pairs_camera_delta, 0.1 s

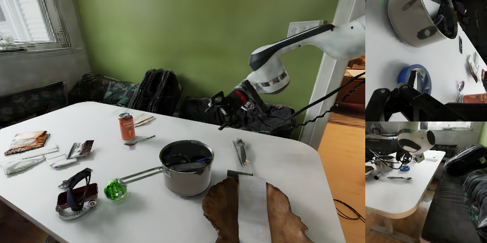R 118 -1 710, -74 64 -23, -62 -77 -16, 88. Camera 445, -2 -90 -43

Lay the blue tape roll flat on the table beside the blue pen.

position x=-1 y=-1 z=+2 rotation rx=+0.1 ry=+0.1 rz=+0.3
